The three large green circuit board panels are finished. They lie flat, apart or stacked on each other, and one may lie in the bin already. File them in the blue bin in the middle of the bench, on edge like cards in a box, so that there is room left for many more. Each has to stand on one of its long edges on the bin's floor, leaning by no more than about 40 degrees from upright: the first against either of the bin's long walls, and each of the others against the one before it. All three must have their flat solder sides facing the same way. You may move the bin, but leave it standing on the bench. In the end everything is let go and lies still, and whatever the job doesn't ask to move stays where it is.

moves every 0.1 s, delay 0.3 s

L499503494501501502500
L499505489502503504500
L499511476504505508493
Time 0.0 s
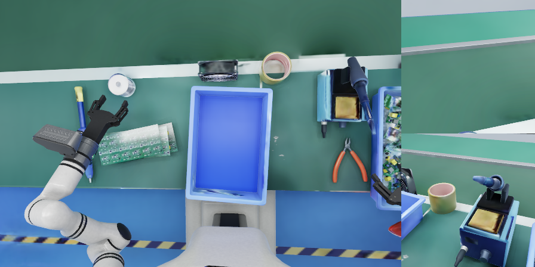C597 R600675224466560573591502541062e588654145 L418674271521558579597497477062e422662172

L498515466506507511493
L499520456505508513489e513502438
L499520451506509516492e516496431
L496519449506509518488
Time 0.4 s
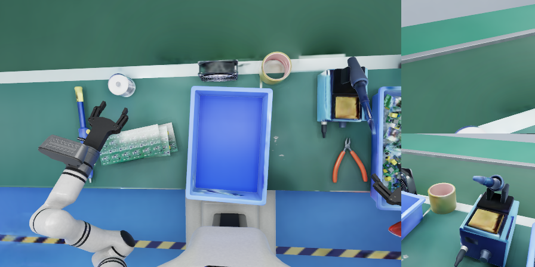C597 R600675224466560573591502541062e588654145 L417678262520556580594512468056e426663162

L498518452505508517492
L502514458505508517489
L501513461505507517492e530481457
L501511467505507518489e526478461
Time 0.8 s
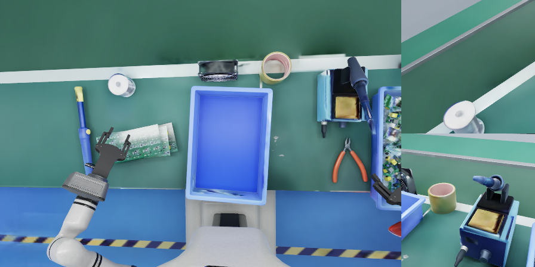C597 R600675224466560573591502541062e588654145 L418685243518554582580541455042e435661139

L495512468503505520492
L497510474503505519492
L498509478504506519495
L498510482503506519500
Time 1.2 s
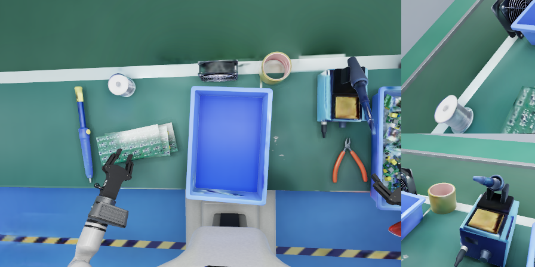C597 R600675224466560573591502541062e588654145 L419690228513553584557565450029e448654125

L498510485503506519500e513482484
L498508488503506517500e510485488
L496508489502505515500
L499505494502503510500
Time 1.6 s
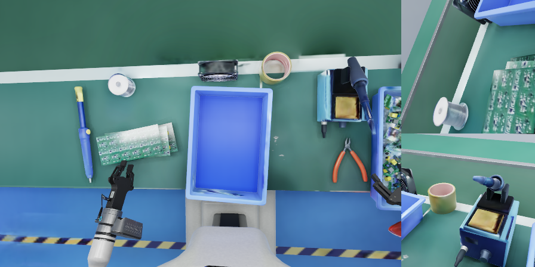C597 R600675224466560573591502541062e588654145 L420693222507551586527582449025e456648119

L500503497501501505500e499491491
Le495492492
L498501497
hold
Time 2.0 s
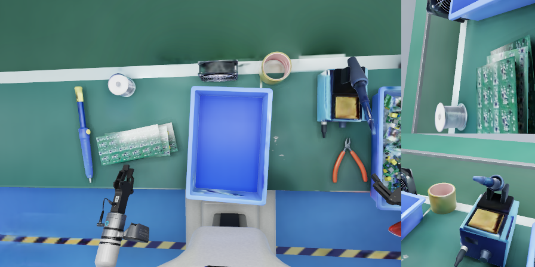C597 R600675224466560573591502541062e588654145 L419696219504550587511586450025e458644116

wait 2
L500501502
L501503504
L502507508
L502509511e482498494
